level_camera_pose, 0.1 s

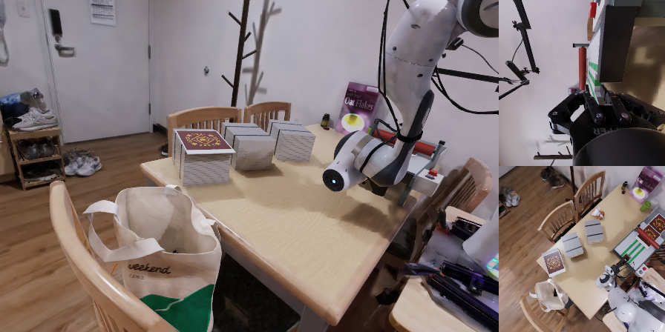R 530 312 888, 71 0 70, 0 100 0, 31. Camera 439, 7 42 90, 99 -15 0
R633578472571500570500600500031

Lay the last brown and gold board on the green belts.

R627572466571500570500600500030
